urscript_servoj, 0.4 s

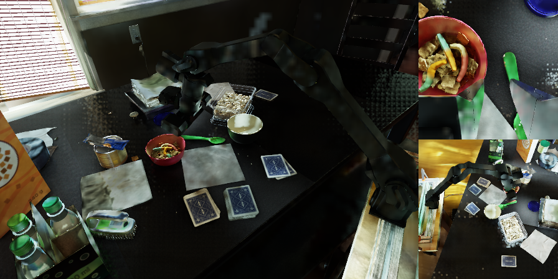R joints 5 137 120 -53 2 -5, 544 43 76, 34 0 -94, 16 -98 6, 29. Camera 96 477 503, 50 -61 -61, -80 -60 -6
servoj([0.0886, 2.3963, 2.0935, -0.9268, 0.0309, -0.0909])
rq_move(169)

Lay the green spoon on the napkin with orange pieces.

servoj([0.0014, 2.4476, 2.0307, -0.8233, -0.0046, -0.2762])
rq_move(168)
